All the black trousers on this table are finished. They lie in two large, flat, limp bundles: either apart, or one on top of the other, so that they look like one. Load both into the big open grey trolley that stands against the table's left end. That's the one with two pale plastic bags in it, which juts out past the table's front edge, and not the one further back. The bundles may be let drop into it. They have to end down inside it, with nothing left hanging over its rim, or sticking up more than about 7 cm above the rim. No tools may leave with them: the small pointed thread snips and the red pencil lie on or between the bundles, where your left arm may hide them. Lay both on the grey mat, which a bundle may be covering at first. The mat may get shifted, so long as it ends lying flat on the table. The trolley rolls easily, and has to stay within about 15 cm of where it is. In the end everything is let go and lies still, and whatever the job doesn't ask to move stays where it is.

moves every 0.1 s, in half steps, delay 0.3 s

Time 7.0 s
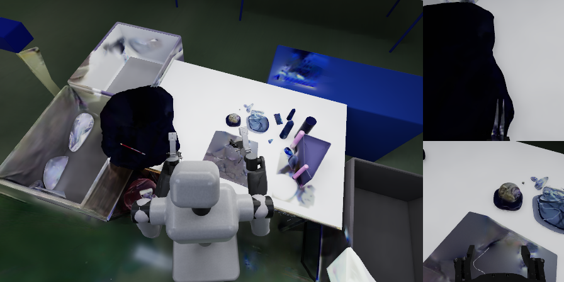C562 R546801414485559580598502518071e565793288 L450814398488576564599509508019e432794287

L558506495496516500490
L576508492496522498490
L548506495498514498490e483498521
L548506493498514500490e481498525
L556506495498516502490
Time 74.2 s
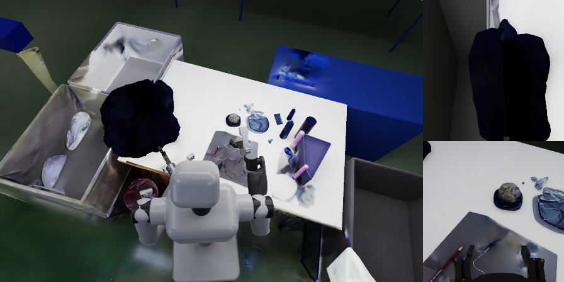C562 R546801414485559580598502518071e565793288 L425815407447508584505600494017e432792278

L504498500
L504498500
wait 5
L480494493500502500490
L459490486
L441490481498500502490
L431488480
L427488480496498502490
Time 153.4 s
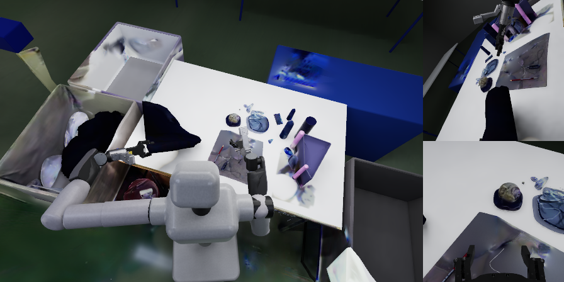C562 R546801414485559580598502518071e565793288 L427772388581541543508564424041e368714287

L490398543480480493490
L490394545481478489490
L487390549483476487490
L485388551487474485490
L485386551491474482490
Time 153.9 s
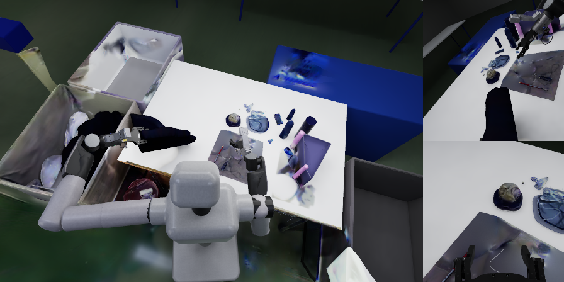C562 R546801414485559580598502518071e565793288 L424752396574549545526540412040e369712286

L485386549493474482490
L487388549495472480490
L489384549499472478490
L486384545501472478490
L484384543501472478490
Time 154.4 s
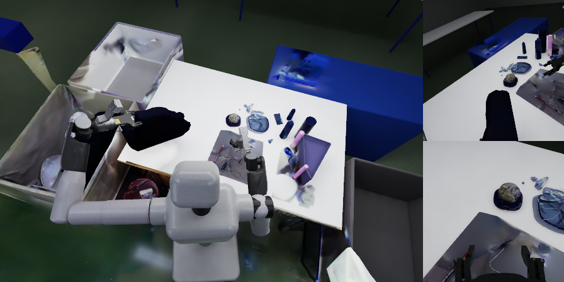C562 R546801414485559580598502518071e565793288 L419730408568549555552520417040e368724295

L482390541501472480490
L478388531505470482490
L471384524507470484490
L461382510511468485490
L456380500517468487490e489448481
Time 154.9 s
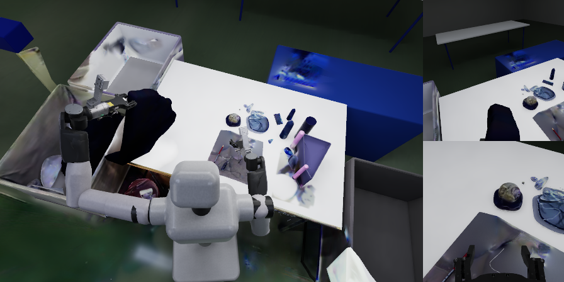C562 R546801414485559580598502518071e565793288 L414708419558542570576504435039e371731310

L445390489518466493490
L441396485518466497490
L449408487516472499490
L459422486514478497490
L477450491510488497490
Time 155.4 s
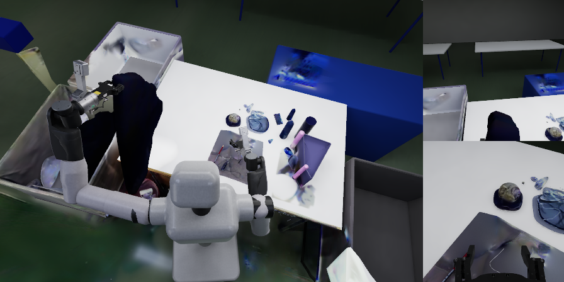C562 R546801414485559580598502518071e565793288 L403685422538532587592498460039e371725312

L492470494508496500490
L498482498
L498482498
L500480498506500500490
L500480498506500498490
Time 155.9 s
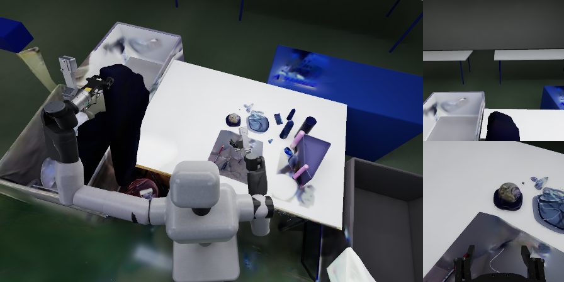C562 R546801414485559580598502518071e565793288 L397675420527528592596499473039e370720310

L500482498
L500486498
L498492500
L498494500
hold
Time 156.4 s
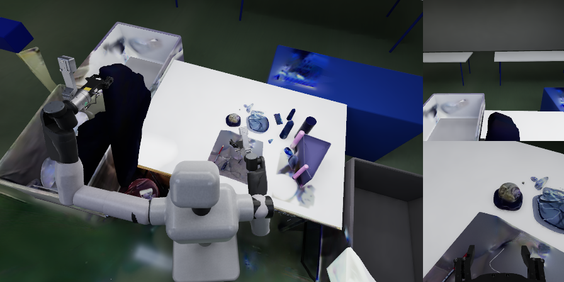C562 R546801414485559580598502518071e565793288 L397674420527526593596499473039e370720310

hold
hold
hold
hold
hold
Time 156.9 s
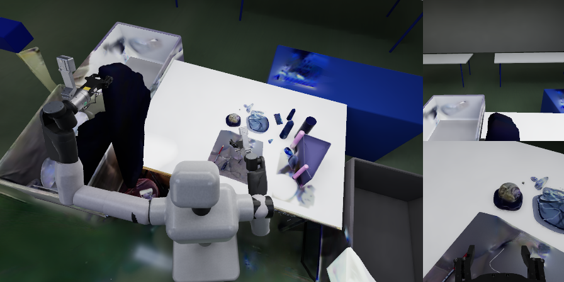C562 R546801414485559580598502518071e565793288 L396673420527525593596499473039e370720310

hold
hold
hold
hold
hold
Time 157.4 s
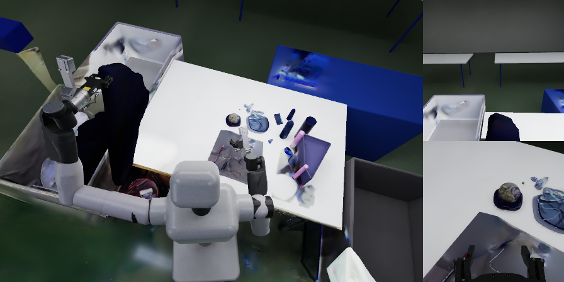C562 R546801414485559580598502518071e565793288 L396673420527525593596499473039e370720310

hold
hold
hold
hold
hold
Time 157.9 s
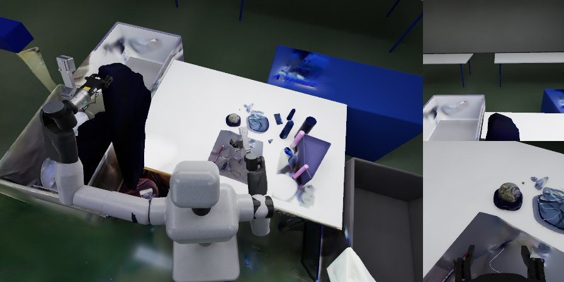C562 R546801414485559580598502518071e565793288 L396673420527525593596499473039e370720310

hold
hold
hold
hold
hold
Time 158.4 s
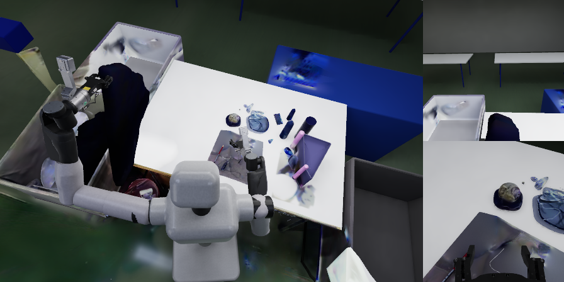C562 R546801414485559580598502518071e565793288 L396673420527525593596499473039e370720310

hold
hold
hold
hold
hold
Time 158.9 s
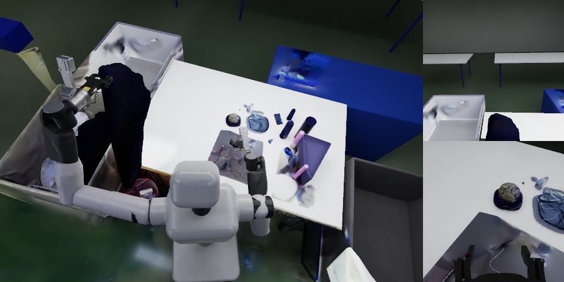C562 R546801414485559580598502518071e565793288 L396673420527525593596499473039e370720310

hold
hold
hold
hold
hold
